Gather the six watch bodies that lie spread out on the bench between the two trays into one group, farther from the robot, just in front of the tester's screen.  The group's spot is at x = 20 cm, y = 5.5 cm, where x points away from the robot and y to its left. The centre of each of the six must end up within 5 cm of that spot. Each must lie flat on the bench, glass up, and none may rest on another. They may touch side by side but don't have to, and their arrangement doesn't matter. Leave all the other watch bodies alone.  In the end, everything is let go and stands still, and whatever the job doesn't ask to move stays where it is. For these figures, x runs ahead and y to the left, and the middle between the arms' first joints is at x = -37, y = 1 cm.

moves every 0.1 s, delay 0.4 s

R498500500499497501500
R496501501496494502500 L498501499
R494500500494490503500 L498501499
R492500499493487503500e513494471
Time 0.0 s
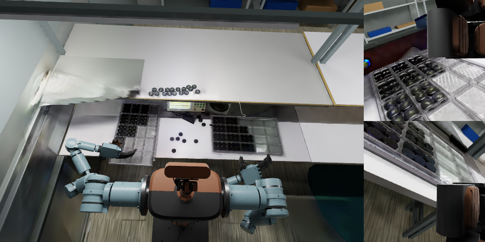C561 R623803352504563578400502503145e615799275 L408803375497537593600504501147e379788310

R490500499490481503500e523489466
R489500498486477504500
R487499499485474502500
R487500500485473500500
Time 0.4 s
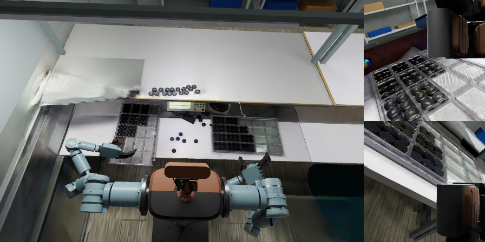C561 R620802353491568573401499488144e622797269 L408803375497537593600504501147e379788310

R487500502485472498500
R486501503485471497500
R484502505486471496500
R483503508487472494500
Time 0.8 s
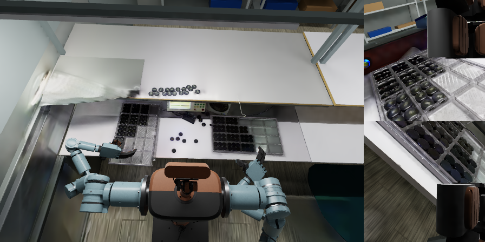C561 R614802353466581547412491453144e638789260 L408803375497537593600504501147e379788310

R479505511487471492500
R476504514488470491500
R472504517490471491500
R468505519492473491500
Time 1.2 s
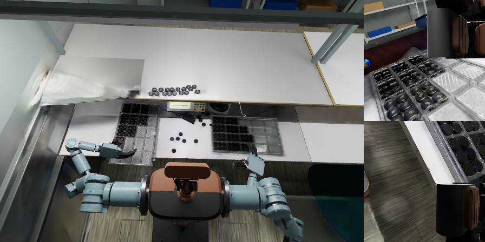C561 R606804354459591509440481423144e658777263 L408803375497537593600504501147e379788310

R463506519494476491500
R459507519495478492500
R454509517495480493500
R452509517497482493500
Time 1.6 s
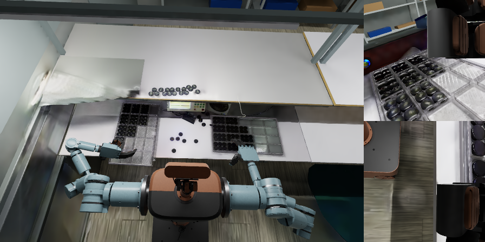C561 R595808361477595478474472407144e667771277 L408803375497537593600504501147e379788310

R448512511497486495500
R447515507497490495500
R452516499498495497500
R458515494499500498500
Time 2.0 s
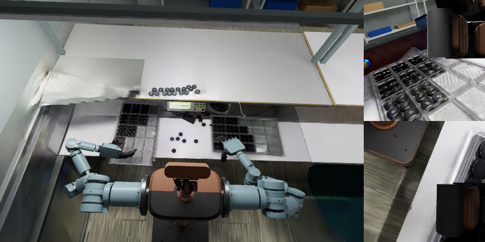C561 R577814368500594467499467406144e661776299 L408803375497537593600504501147e379788310

R471512491499503499500
R481508491500504501500
R490504495
R496501498
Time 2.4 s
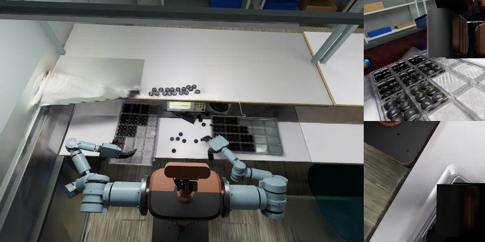C561 R558821370509593465503465407143e647782313 L408803375497537593600504501147e379788310

R498500499
R498499499
R498499499
R498499499
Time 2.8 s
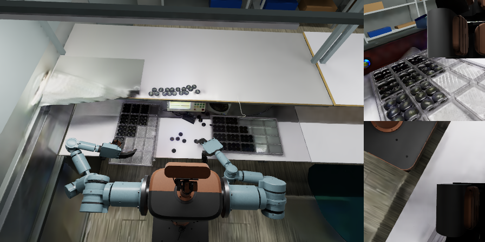C561 R553823367508593465500465406143e639786313 L408803375497537593600504501147e379788310

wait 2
R499502495499501500500
R498504491499502500500
R498509493
R499514497
R500514499
R501512499
R500508499
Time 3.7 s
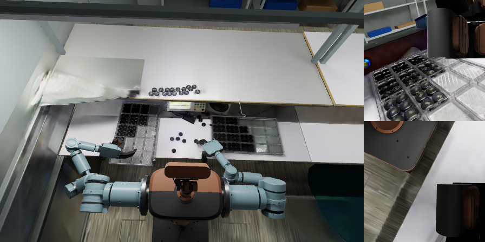C561 R553825365507593464497464407144e639787312 L408803375497537593600504501147e379788310

R500505500
R500503500
hold
hold
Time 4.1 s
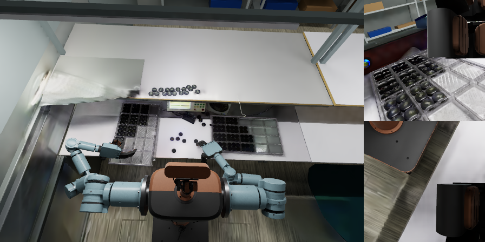C561 R553829365506593464497464407143e639788310 L408803375497537593600504501147e379788310

hold
R500497499
R500493500
R497494504
R494496507
R491497512
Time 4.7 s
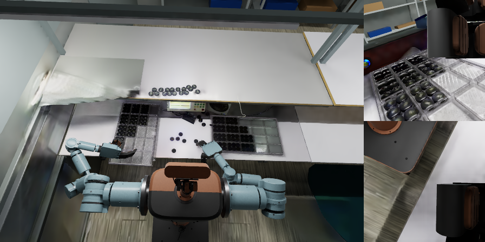C561 R553829365506593464498464407143e639788310 L408803375497537593600504501147e379788310

R488498515501501500500
R484498519
R481499522
R481499524
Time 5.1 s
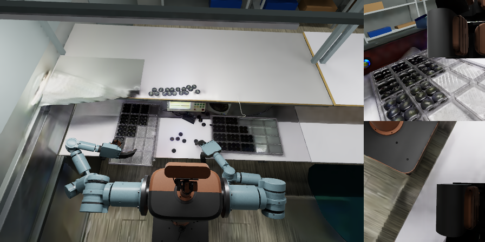C561 R551828367507593463498463407144e636788313 L408803375497537593600504501147e379788310

R481498523
R481499522
R481499523
R481499523
